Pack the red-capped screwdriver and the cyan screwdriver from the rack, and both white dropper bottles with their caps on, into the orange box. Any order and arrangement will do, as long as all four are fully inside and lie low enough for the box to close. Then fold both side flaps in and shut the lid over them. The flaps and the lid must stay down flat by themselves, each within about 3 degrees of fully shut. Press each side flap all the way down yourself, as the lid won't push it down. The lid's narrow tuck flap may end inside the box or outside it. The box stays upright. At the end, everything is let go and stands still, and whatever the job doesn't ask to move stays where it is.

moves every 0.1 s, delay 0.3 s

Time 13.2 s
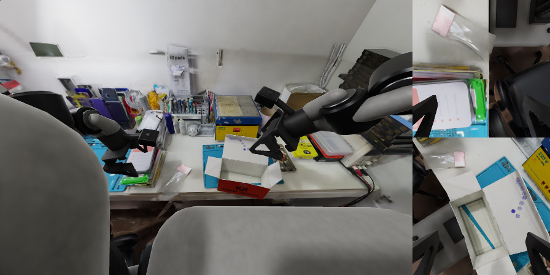C546 R534573317452582533556500583089e610503244 L446595312524597499500499400089e416503234

R494502506501500501500
R487505513502500502500
R472511526503500505490
R461516535503500507490
R452520539503499508487e483517567
R450520539503499509493e478520563
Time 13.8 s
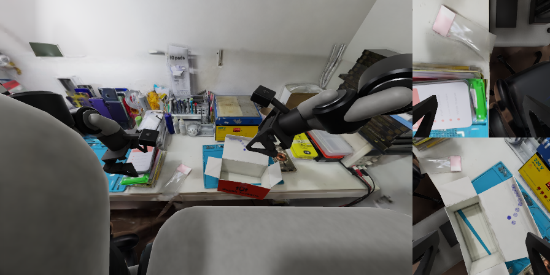C546 R531574321452580536557497582087e609504250 L446595312524597499500499400089e416503234

R451519539504499508489
R449516541504499508493
R451520539503500508488
R451519540504500508493
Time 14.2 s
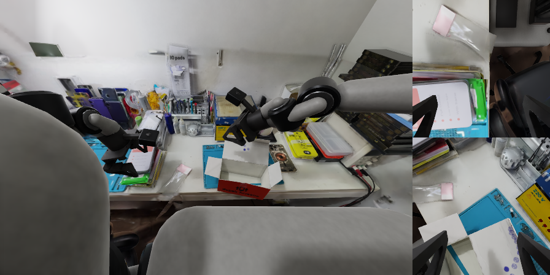C546 R515582338444573541557498582070e604512273 L446595312524597499500499400089e416503234

R451520539504499508489
R450519540505499508493
R449519539504499509488
R449519537503499509493
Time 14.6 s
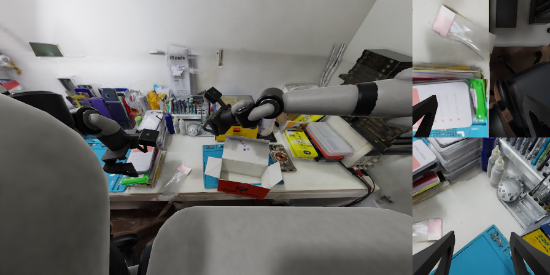C546 R497590355438564545558498581055e593526292 L446595312524597499500499400089e416503234

R457523535502499507492
R463527532502498506500
R476528527501499504500
R485528521
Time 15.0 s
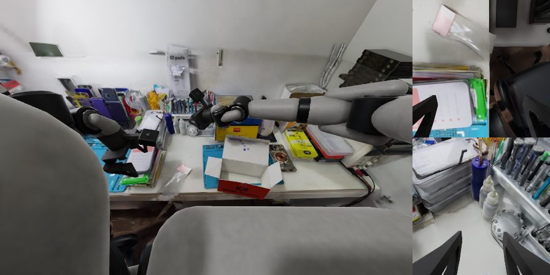C546 R478599375432554551559498581041e576542303 L446595312524597499500499400089e416503234

R490519513
R493511508
R494503503
R496500501
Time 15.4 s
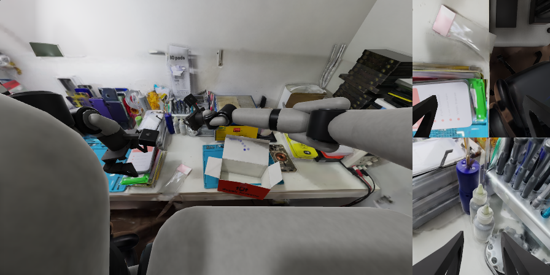C546 R473609384431551551559498581038e565550306 L446595312524597499500499400089e416503234

R498499500
hold
hold
hold
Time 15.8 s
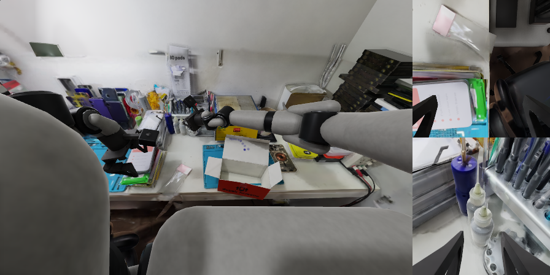C546 R472611385431551551558498581038e562551306 L446595312524597499500499400089e416503234

hold
hold
hold
hold
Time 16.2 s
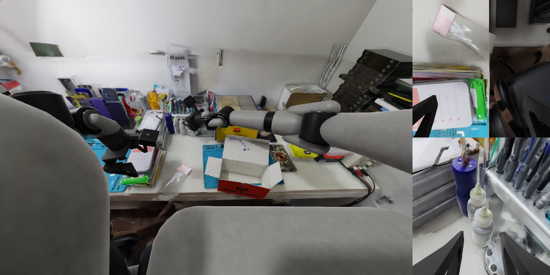C546 R471611385430551551558499581038e561552307 L446595312524597499500499400089e416503234

R497502503
R493504506
R488507508499499501500
R483508508
R484508508
R484507505
R488504503
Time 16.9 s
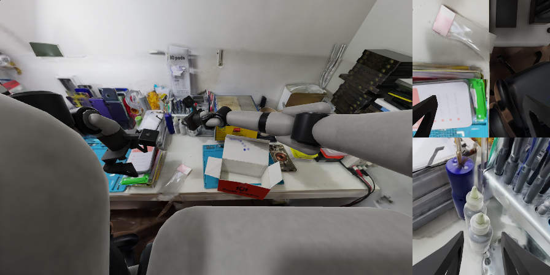C546 R469614389430551550558500582038e556553307 L446595312524597499500499400089e416503234

R492502502
R497500501500500500495
R499500500500500500495
R500499499500500500490
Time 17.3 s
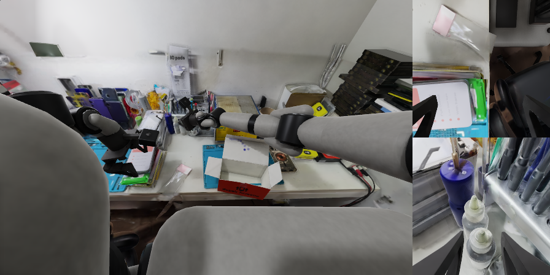C546 R464616391429551550558500582038e550554307 L446595312524597499500499400089e416503234

R500499500500500500490
R500499500500500500490
R500499500500500500490
R500499500500500500490
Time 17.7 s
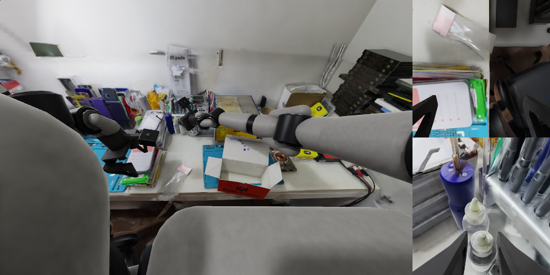C546 R464616391429551550558500582024e549554307 L446595312524597499500499400089e416503234

R500499500500500500490
R500499500500500500495
R500499500500500500495
R500499500500500500495
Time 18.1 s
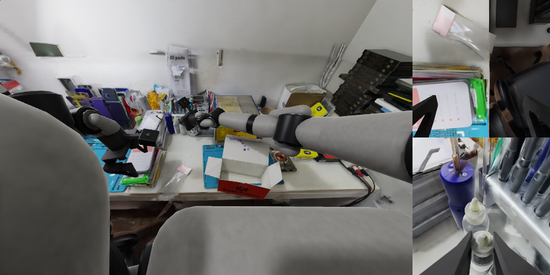C546 R464616391429551550558500582020e549554307 L446595312524597499500499400089e416503234

R500499500500500500505
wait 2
R500491499
R501483499
R500465497
R504453498501501498500
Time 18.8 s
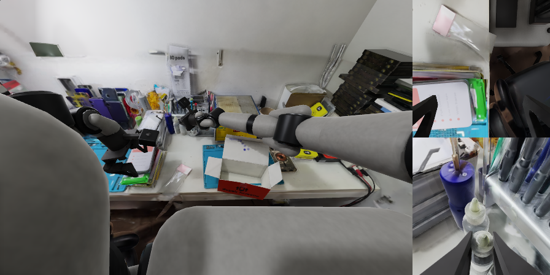C546 R463616391429550549557500582020e550553307 L446595312524597499500499400089e416503234

R515449488500499494500
R523450478499497491500
R537460466498496485500
R547468460497496481500e544458488
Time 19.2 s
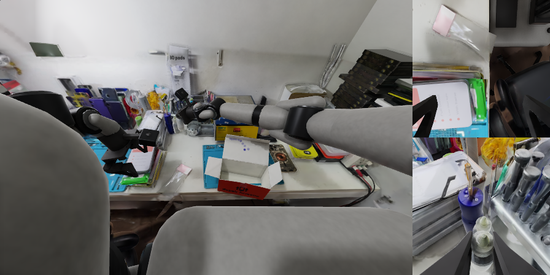C546 R463599387429551548556500583020e557546308 L446595312524597499500499400089e416503234

R549472455497495480500e542457484
R548473454497495481500
R549476454498495481500
R549481451497494480500
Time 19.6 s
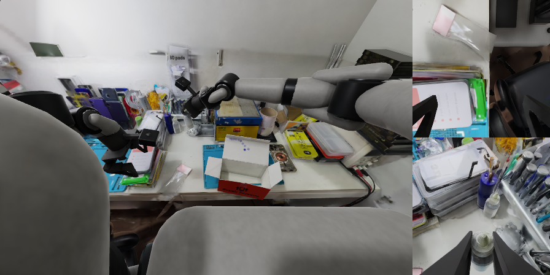C546 R477587370439569538547493588020e572530304 L446595312524597499500499400089e416503234

R550489450496494479500
R549492448496494479500
R548499446496493480500
R547503446495493480500
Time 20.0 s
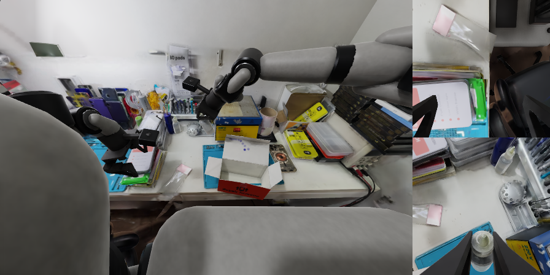C546 R496580350457585530536486592020e583514295 L446595312524597499500499400089e416503234

R548505448495494480500
R548504449497493480500
R541509456498494482500
R535515464498495485500
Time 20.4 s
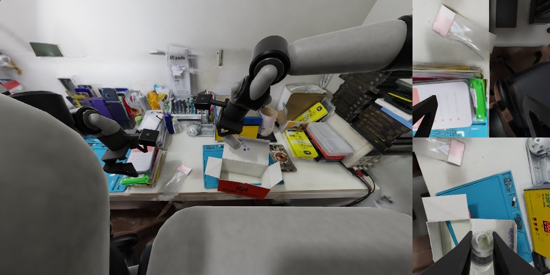C546 R514582328480596520523485596020e588503285 L446595312524597499500499400089e416503234

R520516483499497492500
R509514495500499497500
R502506504
R502502503
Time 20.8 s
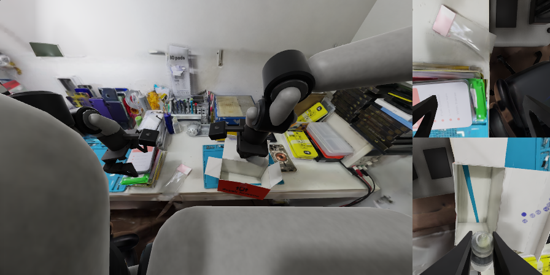C546 R527587313497599515513486598020e591500279 L446595312524597499500499400089e416503234

R502500503
R502500502
R502500502
R502500502
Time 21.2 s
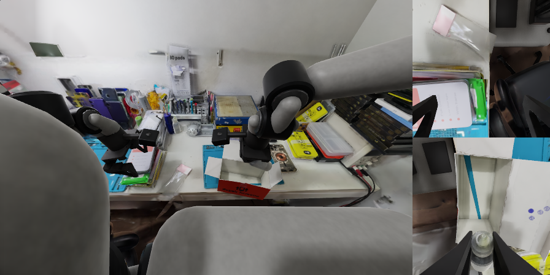C546 R528589313499599515512485598020e591501279 L446595312524597499500499400089e416503234

R501500502
hold
hold
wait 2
R500507501
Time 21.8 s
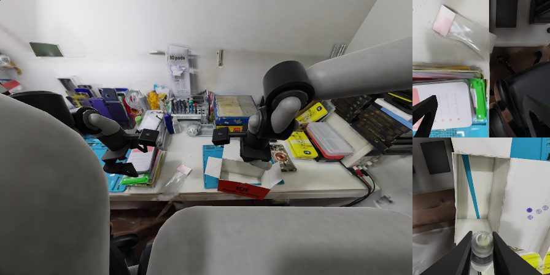C546 R529589313499599516513484598020e591501280 L446595312524597499500499400089e416503234

R500515501
R499529502
R498538503500500500500
R498544503e489522523
R497544503e489523521
R496538506
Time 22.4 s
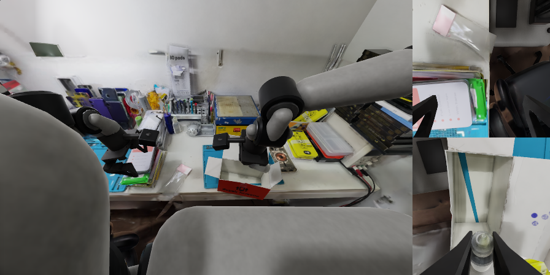C546 R530600315501599517513483598020e590506284 L446595312524597499500499400089e416503234

R496535505
R497528502
R497521501
R497513501
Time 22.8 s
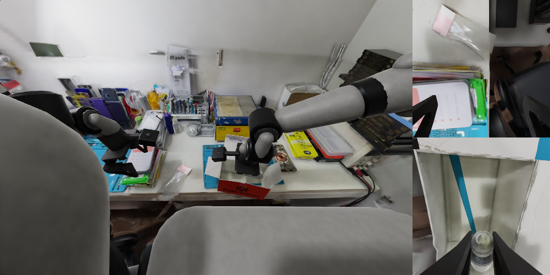C546 R530616317501599517513483598020e587515291 L446595312524597499500499400089e416503234

R498509501
R498504500500500500514
R498500500500500500510
R498499499499500500506
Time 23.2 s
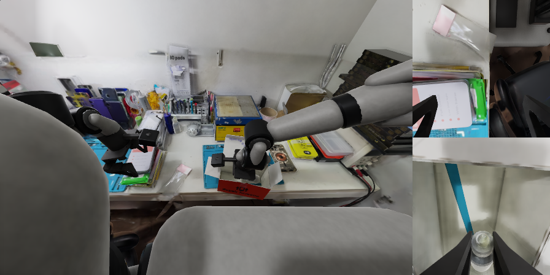C546 R529623318501599516513484598020e586520294 L446595312524597499500499400089e416503234

hold
R499499499
R499499498
R499499498
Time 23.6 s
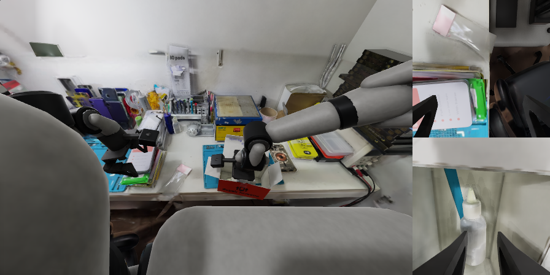C546 R529623318501599517513483598030e585521295 L446595312524597499500499400089e416503234

R499499498
R500499498
hold
hold
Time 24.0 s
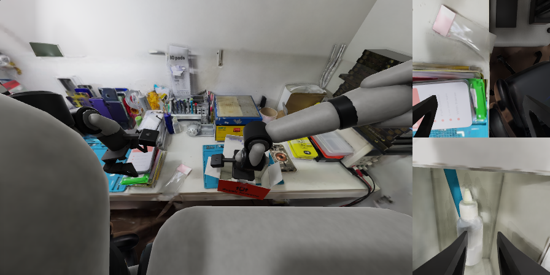C546 R529623318501599517513483598030e585521295 L446595312524597499500499400089e416503234

hold
R500490498
R500480497
R498460494
R501445496
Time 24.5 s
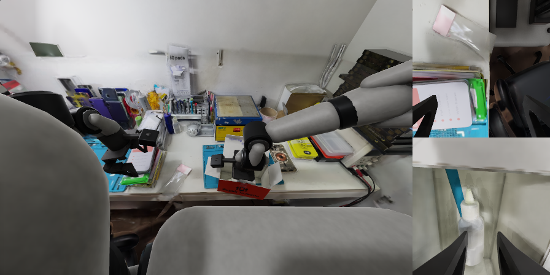C546 R529623317501599515513485598030e586519293 L446595312524597499500499400089e416503234

R490443509503502506500
R481449522505504511500
R469472538505506516500
R461493547505507520500
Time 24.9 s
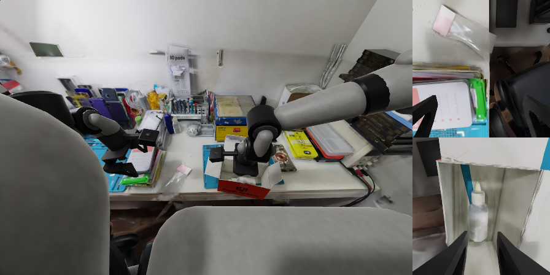C546 R527608315499599515512485598030e587512290 L446595312524597499500499400089e416503234

R459506554505509522500
R457509550505508521500
R456508554506507521504
R456507554506507521500
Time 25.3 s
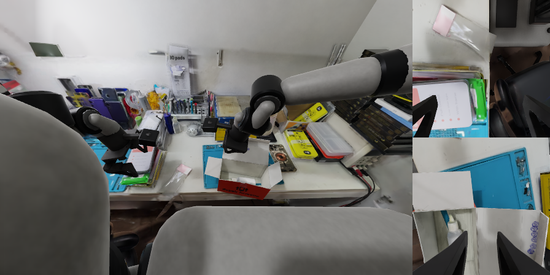C546 R515598331477595523526483595030e588511289 L446595312524597499500499400089e416503234

R457508552505508521500
R456508551505508521500
R455508551506507521500
R454508551506507522500
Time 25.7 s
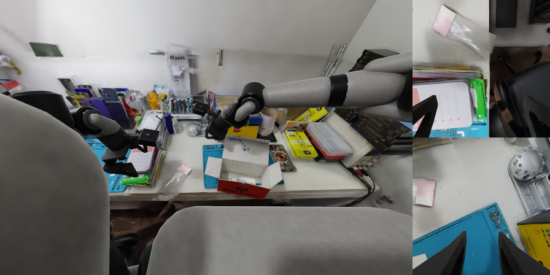C546 R497601353453582533541487590033e584525298 L446595312524597499500499400089e416503234

R454510546504506520500e466550512
R455513542503505517500e459546509
R459517531502503511500
R463520523501501506500
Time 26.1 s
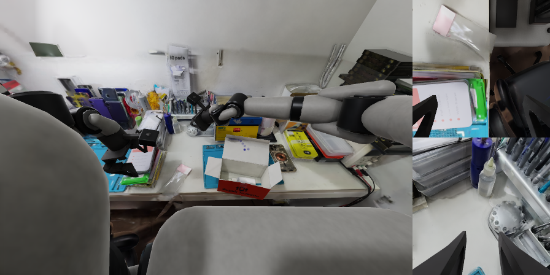C546 R479603378435560547555495583033e572543304 L446595312524597499500499400089e416503234

R472512514501500503500
R481506507
R489502502
R498501503501500500504
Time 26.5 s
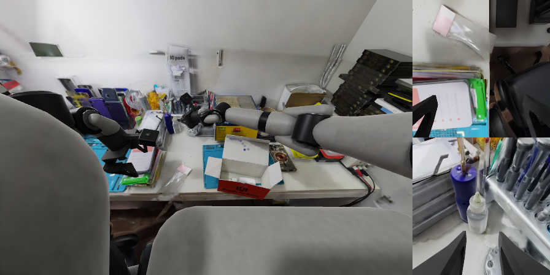C546 R466611389431552550558499581033e558554307 L446595312524597499500499400089e416503234

hold
R501499502
R501500502
R501500502
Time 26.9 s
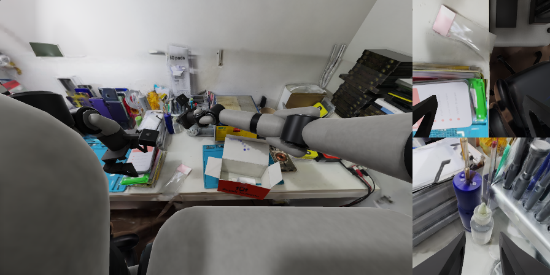C546 R463611389430551550558500582036e553555307 L446595312524597499500499400089e416503234

hold
hold
hold
hold
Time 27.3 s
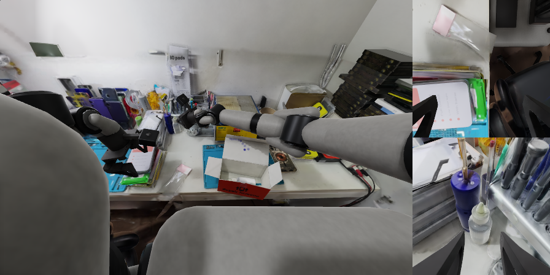C546 R464612389430551550558499581036e553555307 L446595312524597499500499400089e416503234

hold
R497501502
R493503504
R487506506
R482507508
R481507507
R482506505
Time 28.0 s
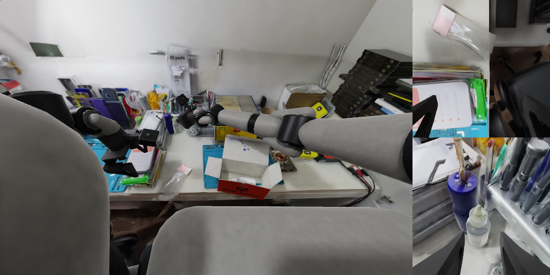C546 R462613392431551551558499581036e548555307 L446595312524597499500499400089e416503234

R487503502
R491502500
R495500500499499500495
R498500500499500500495
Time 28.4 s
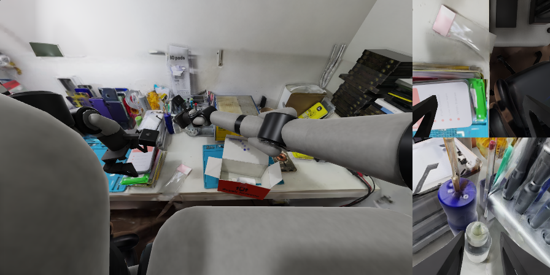C546 R456616395430551550558499581036e539555307 L446595312524597499500499400089e416503234

R500499500500500500490
R501499500500500500490
R501499501500500500490
R500499500500500500490
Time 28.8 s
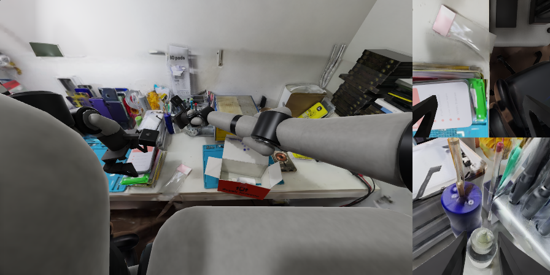C546 R455616394430551550557500582029e536554306 L446595312524597499500499400089e416503234

R500499500500500500495
R500499500500500500495
R500499501500501500495
R500499500500500500505
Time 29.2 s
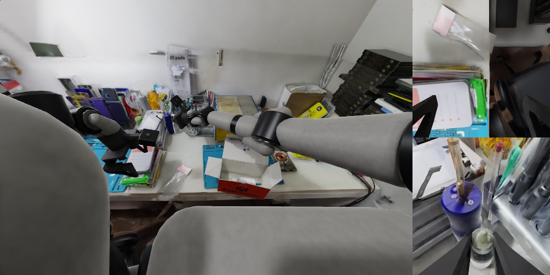C546 R455616395430551549557500582022e536554306 L446595312524597499500499400089e416503234

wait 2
R500493500
R501485500
R499468498
R503456499
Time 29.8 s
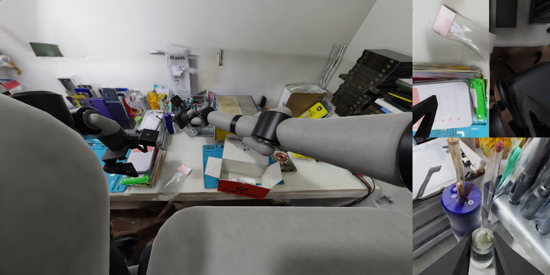C546 R455616394429551549557501582022e537553307 L446595312524597499500499400089e416503234

R512451491500499496500
R521453484498498493500
R536465473495497489500
R547475466493497486500
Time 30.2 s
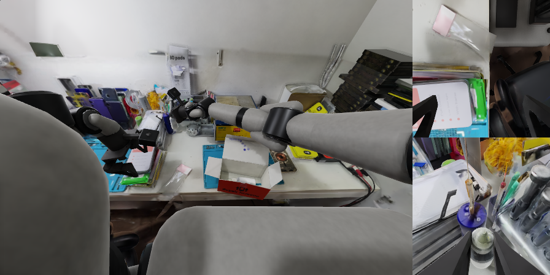C546 R454604392429551548556501583022e544550308 L446595312524597499500499400089e416503234

R552482461492496484500e549473494
R553482462493495484500e544472491
R551483460492495485500
R551483459492495484500
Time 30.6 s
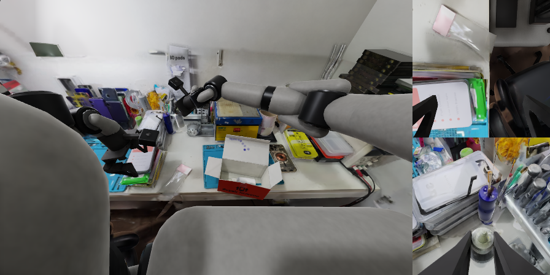C546 R469591376437568537550500586022e563538308 L446595312524597499500499400089e416503234

R550488457491495484500
R549490455491494485500
R549493454491494485500
R550495454491494484500
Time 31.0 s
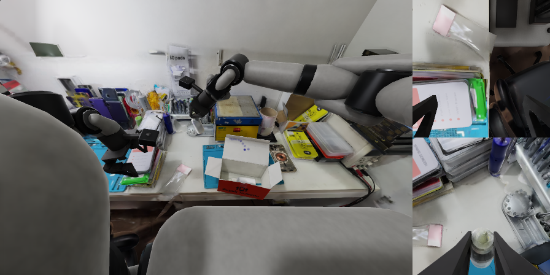C546 R488585359451584524544500590022e577527303 L446595312524597499500499400089e416503234

R549497454490495484500
R549497453490495484500
R548498453490494485500
R548498454491494485500
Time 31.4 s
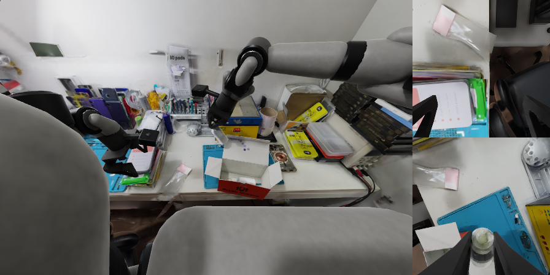C546 R507584341469595509537503593022e585516295 L446595312524597499500499400089e416503234

R541505463493496487500
R532512469495497489500
R517514482497498494500e499489491
R507513492e496490495
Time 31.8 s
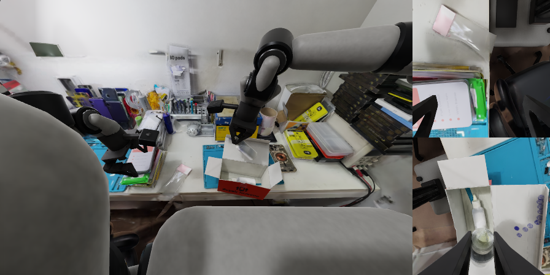C546 R525585323489599494531509595022e591509287 L446595312524597499500499400089e416503234

R499503502
R499499503
R500498501
R500498501
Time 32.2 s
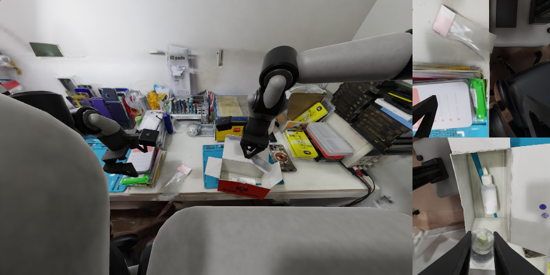C546 R531590317495599490530511595022e591506285 L446595312524597499500499400089e416503234

R500498501
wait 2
R499507500
R498515500
R498529498499499500500
R497540495
R497545495
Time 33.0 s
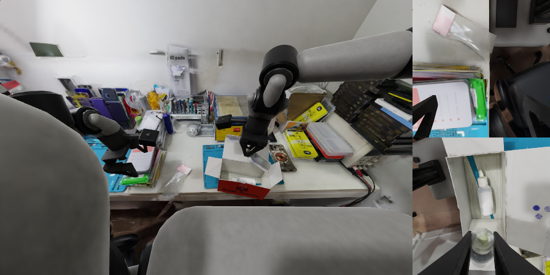C546 R530592319495600493530508595022e591508286 L446595312524597499500499400089e416503234

R497545496e495525515
R497541495
R498537496
R498528498
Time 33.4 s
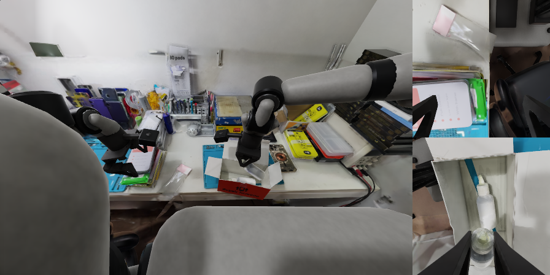C546 R529606317495599491530510595022e590515290 L446595312524597499500499400089e416503234

R499522497
R500515499
R499510500
R499505500501499500514
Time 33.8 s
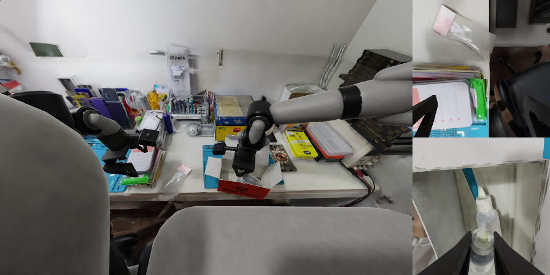C546 R528619316495599490530511595022e589522294 L446595312524597499500499400089e416503234

R501503501501499500508
R501502500
hold
hold
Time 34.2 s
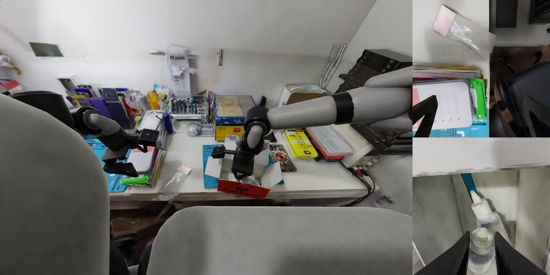C546 R528622316495599491529510595029e588525294 L446595312524597499500499400089e416503234

hold
hold
hold
hold
